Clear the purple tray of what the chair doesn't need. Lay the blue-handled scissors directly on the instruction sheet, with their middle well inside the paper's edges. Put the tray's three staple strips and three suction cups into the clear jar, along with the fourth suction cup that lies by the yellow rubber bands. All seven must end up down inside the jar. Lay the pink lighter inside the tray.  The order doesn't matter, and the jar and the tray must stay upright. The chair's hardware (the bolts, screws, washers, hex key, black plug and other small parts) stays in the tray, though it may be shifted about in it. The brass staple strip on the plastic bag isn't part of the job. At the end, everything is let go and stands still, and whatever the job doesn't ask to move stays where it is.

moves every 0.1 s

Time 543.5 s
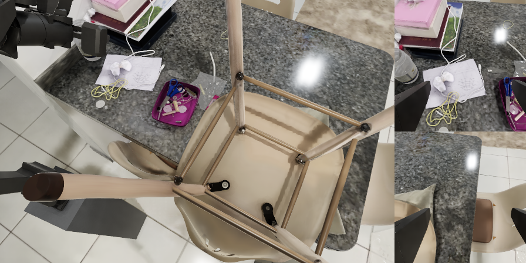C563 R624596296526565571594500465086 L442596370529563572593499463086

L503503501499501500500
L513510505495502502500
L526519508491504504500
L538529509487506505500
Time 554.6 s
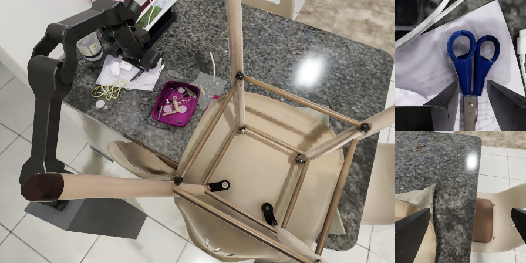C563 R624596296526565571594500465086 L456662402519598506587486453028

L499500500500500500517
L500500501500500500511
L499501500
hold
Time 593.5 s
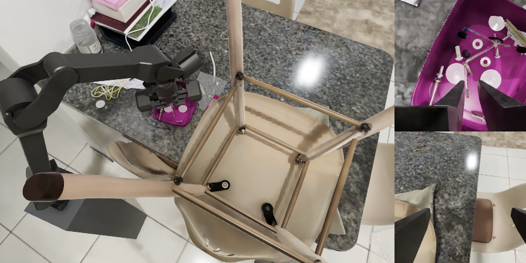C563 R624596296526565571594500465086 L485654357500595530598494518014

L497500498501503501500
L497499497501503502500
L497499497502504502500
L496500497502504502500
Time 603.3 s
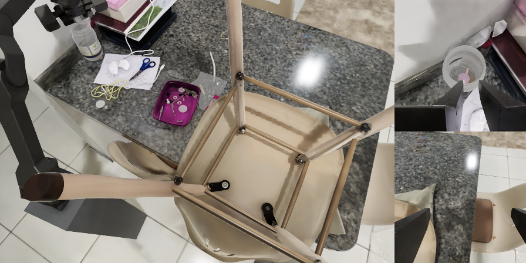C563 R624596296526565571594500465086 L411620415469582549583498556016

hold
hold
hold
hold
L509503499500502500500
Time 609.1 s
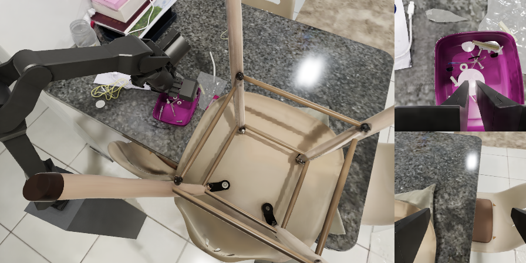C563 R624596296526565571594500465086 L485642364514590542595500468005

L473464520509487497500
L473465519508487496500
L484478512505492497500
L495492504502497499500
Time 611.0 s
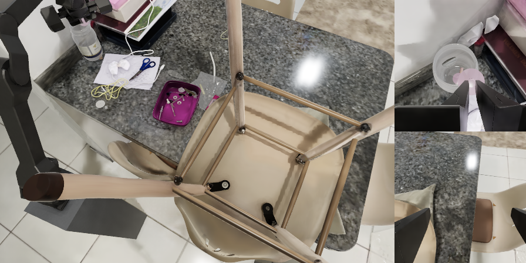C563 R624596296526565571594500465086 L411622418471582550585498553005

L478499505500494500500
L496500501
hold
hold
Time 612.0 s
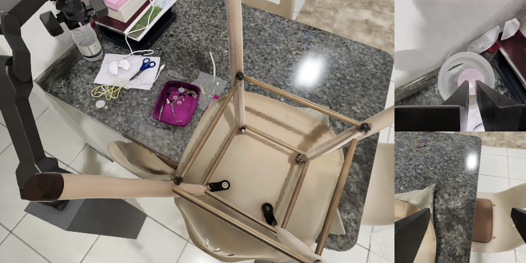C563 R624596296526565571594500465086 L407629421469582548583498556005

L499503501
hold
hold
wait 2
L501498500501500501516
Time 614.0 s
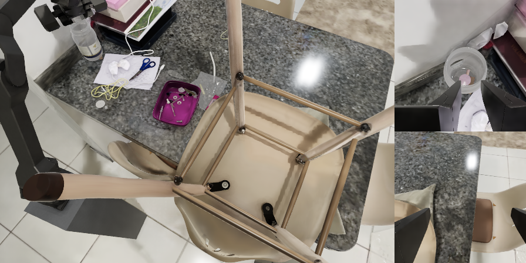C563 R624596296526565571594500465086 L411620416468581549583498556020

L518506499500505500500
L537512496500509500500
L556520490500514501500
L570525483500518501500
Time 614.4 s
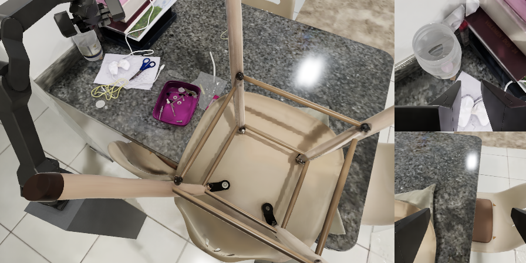C563 R624596296526565571594500465086 L427626413475581553590499543020

L576529474500520501500
L579531464500521501500
L579533454500523502500
L572534447500523502500
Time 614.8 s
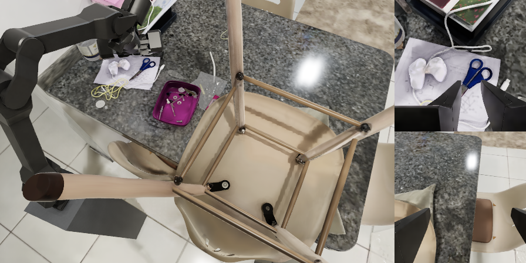C563 R624596296526565571594500465086 L458638396491581559599501514020

L563533443501522501500
L552531441501521501500
L541528444501519501500
L530523451500516501500
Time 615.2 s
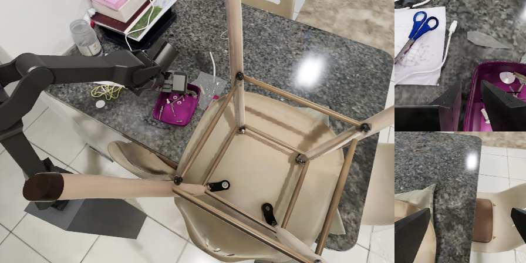C563 R624596296526565571594500465086 L477650373507580560599502486020

L520517463500511501500
L511510477500507501500
L504503491
hold
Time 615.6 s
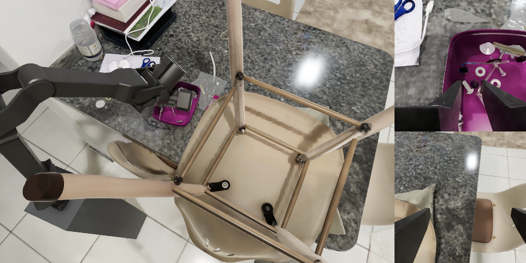C563 R624596296526565571594500465086 L481653365511580559597503477020

hold
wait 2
L500502501
L499503503501499500500
L499503504
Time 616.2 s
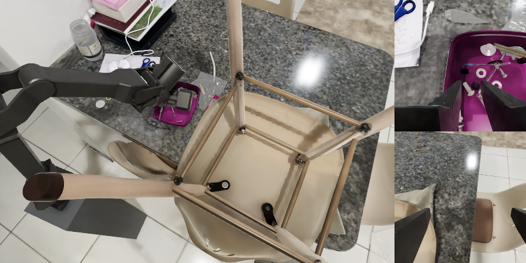C563 R624596296526565571594500465086 L481653366511580559597503478020

L499504503
L499504503501500500500
L499503502
L500503502
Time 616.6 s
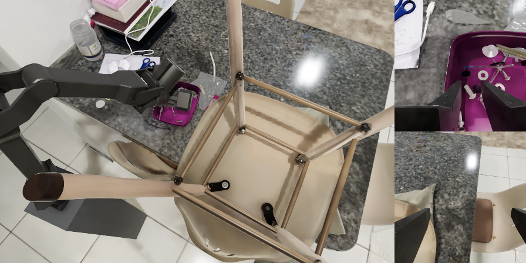C563 R624596296526565571594500465086 L481655367511579560598503478020

L500503503
L500503503
L500503503
L500504503501500500500
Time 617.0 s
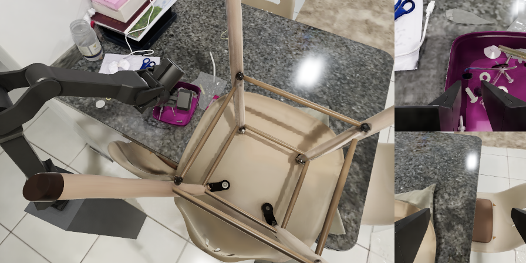C563 R624596296526565571594500465086 L481656368511579561598503478020

L500503502
L500503502
L500503503
L500503503
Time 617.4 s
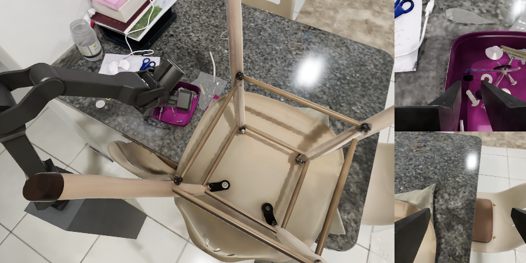C563 R624596296526565571594500465086 L481657369511578561598503478020

L501503503
L500504503
L500503503
L500503502
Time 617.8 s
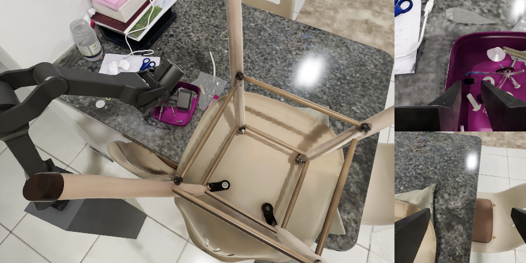C563 R624596296526565571594500465086 L481659370511578561598503478020

L501503502
L501503503
L500503503
L501503502
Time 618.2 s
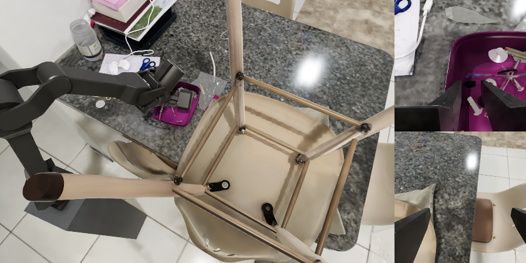C563 R624596296526565571594500465086 L481660371511578561598503478020

L501503502
L501503503
L501503503
L500503503
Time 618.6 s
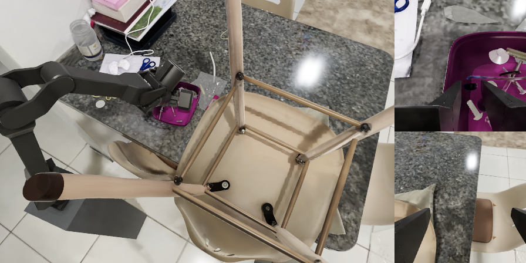C563 R624596296526565571594500465086 L481661372511578561598503478020

L500502502
hold
L500500500
hold
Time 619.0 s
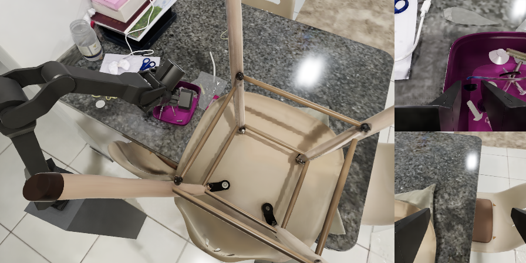C563 R624596296526565571594500465086 L481661372511578561598503478020

hold
hold
L500500500500500500486
L500500500500500500486
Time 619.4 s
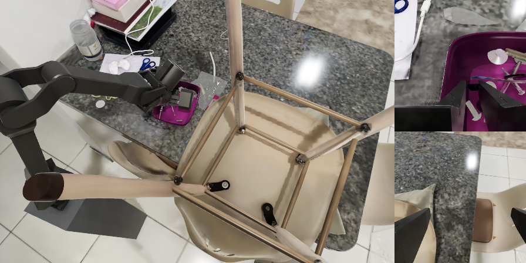C563 R624596296526565571594500465086 L481661372511578561598503478011

L500500500500500500495
hold
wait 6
L500492498498501499491
L500483497497501498491
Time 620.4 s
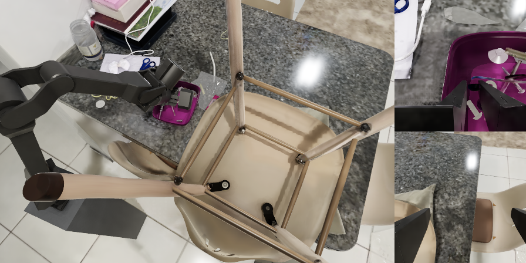C563 R624596296526565571594500465086 L481660372512579560597502478010

L500480493492499499491
L501481490488496498491
L501481488486495498491
L502482487487495498491
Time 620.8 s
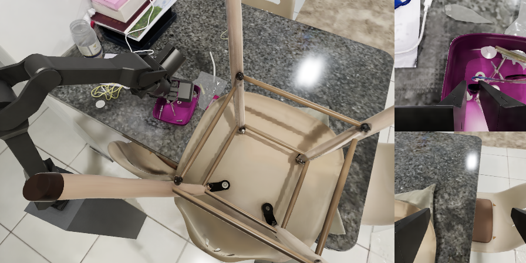C563 R624596296526565571594500465086 L482652368511588547598497482010

L501488492492497499491
L501496498
hold
hold
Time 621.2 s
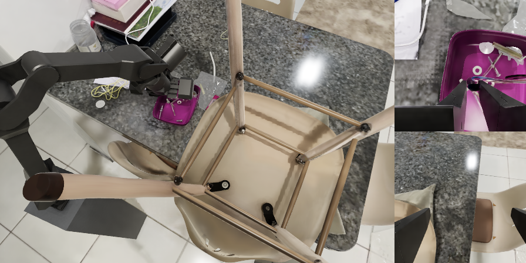C563 R624596296526565571594500465086 L482650366510590543599496485010

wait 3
L499500500499497498491
L500501499498494495491
L500502498497491492491
L499502497495489490491
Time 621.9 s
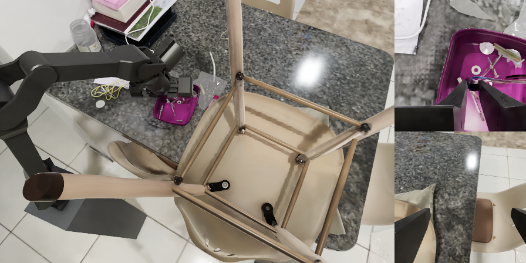C563 R624596296526565571594500465086 L482651366513590541599488494010

L499502497494487489491
L499502497493484487491
L499503496492482486491
L500503495491481485491
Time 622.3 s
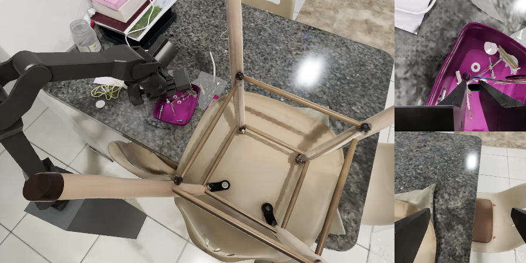C563 R624596296526565571594500465086 L482652365520591536594472519010

L500502495490480484491
L499501495489478483491
L499501495487477483491
L499501494486477483491
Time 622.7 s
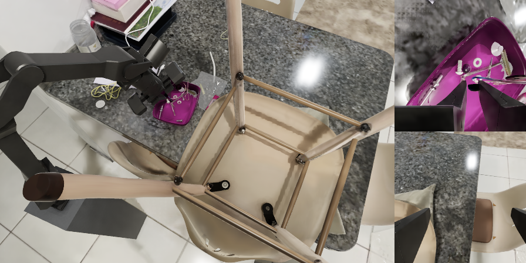C563 R624596296526565571594500465086 L481652363530591529575458551010

L500500494486478483491
L500500494485478484491
L499500494485478484491
L499499494485478485491
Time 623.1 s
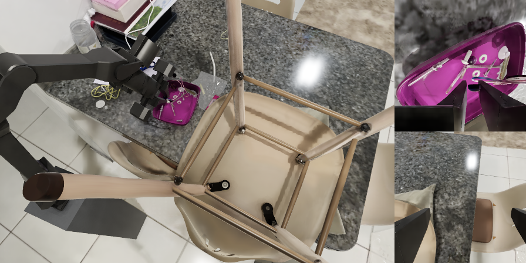C563 R624596296526565571594500465086 L481652361541588523545458579010

L499498494484479486491
L499497494484481486491
L499498494485482487491
L499498495486483489504
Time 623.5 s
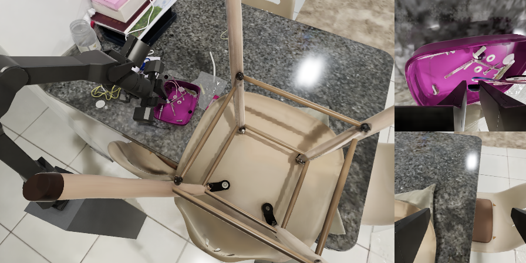C563 R624596296526565571594500465086 L481651359551584517515471595010

L499497495487485490500
L499497495488487491500
L499498496490490493490
L499499497492492495504
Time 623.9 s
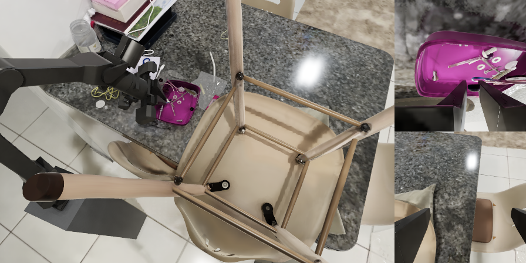C563 R624596296526565571594500465086 L481650357557581514495486599010

L499498498494494496490
L499499498496496497500
L500500499498498499504
hold
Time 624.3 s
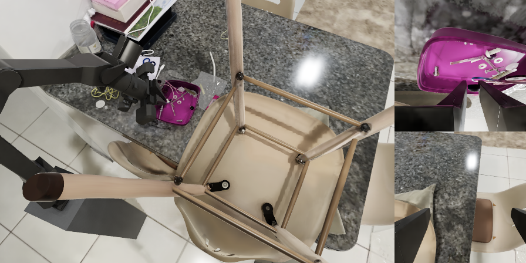C563 R624596296526565571594500465086 L481650357559579513491490599010

hold
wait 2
L500502500
L501503500
L502505499
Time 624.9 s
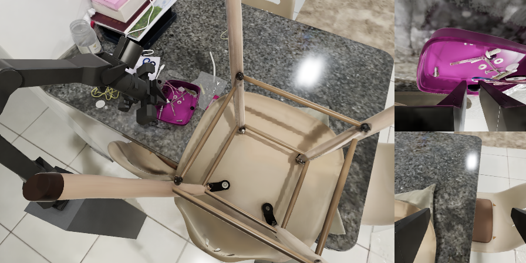C563 R624596296526565571594500465086 L481650357559580513491490599010

L502505499
L502505500
L501503500
L501503500
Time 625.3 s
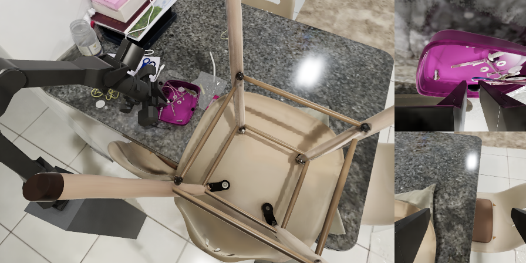C563 R624596296526565571594500465086 L481652356559580513491490599010

L501505499
L501505500
L501505500
L501504500
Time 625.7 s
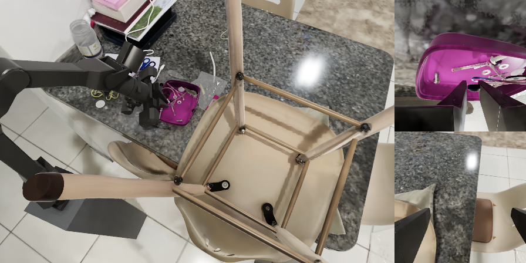C563 R624596296526565571594500465086 L482654356559580513491490599010

L500503500
L500504500
L500505500
L500505500
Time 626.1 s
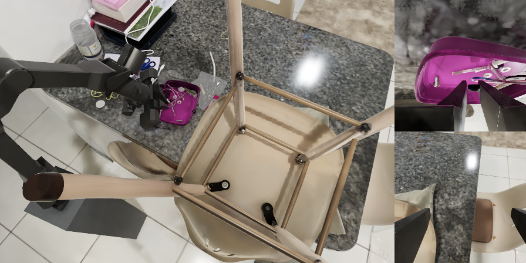C563 R624596296526565571594500465086 L482655356559580513491490599010

L500504501
L500505500
L500504500
L500504500
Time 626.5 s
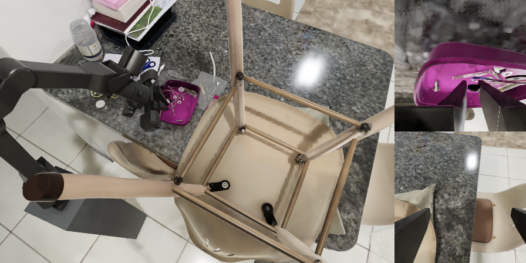C563 R624596296526565571594500465086 L482657356559580513491490599010

L500504500
L500505500
L500506500
L500505500
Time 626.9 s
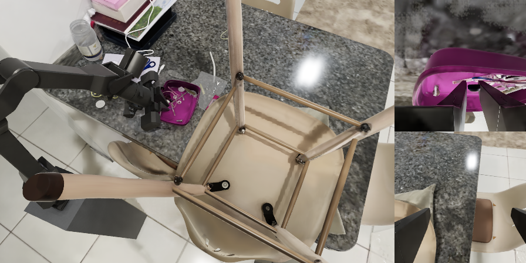C563 R624596296526565571594500465086 L482659356559580513491490599010

L500504500
L500503500
L500503500
L500503500
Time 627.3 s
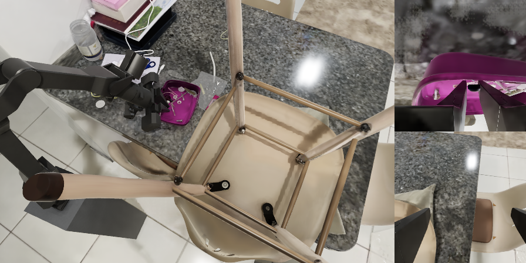C563 R624596296526565571594500465086 L482660356559580513491490599010

L500503501
L500502500
L500500500
hold
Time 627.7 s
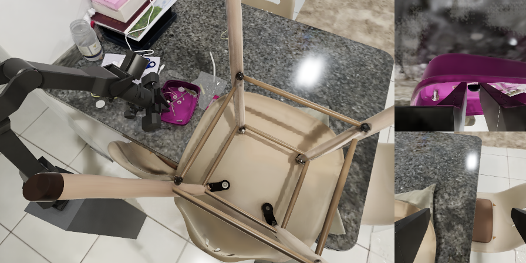C563 R624596296526565571594500465086 L482660356559579514491490599010

hold
hold
hold
L501500500500500500514
L500500500500500500512
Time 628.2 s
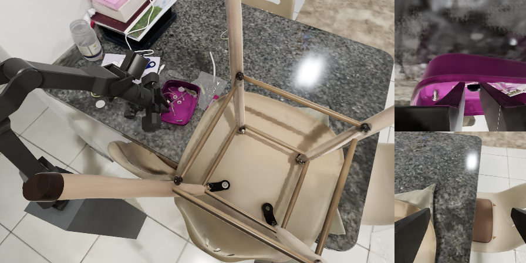C563 R624596296526565571594500465086 L482660356559580514490490599019

L500500500500500500508
hold
hold
hold
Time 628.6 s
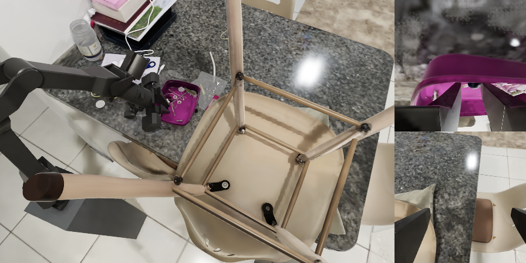C563 R624596296526565571594500465086 L482660356559580514490490599020

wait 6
L495490499
L490479497500500501500
L490471498501501504500
L493470498500502507500
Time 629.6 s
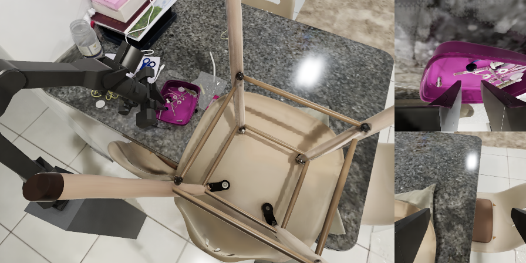C563 R624596296526565571594500465086 L479652356556582513491490599020

L497482499500502505500
L499493500
hold
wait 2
L501501500499499502500
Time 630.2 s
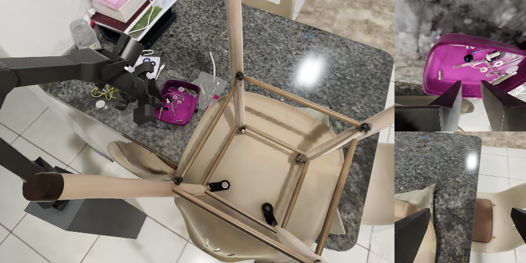C563 R624596296526565571594500465086 L479649355553584512493490599020

L502503500497497505500
L503503501497497507500
L503503501497497507500
L503502501497497506500
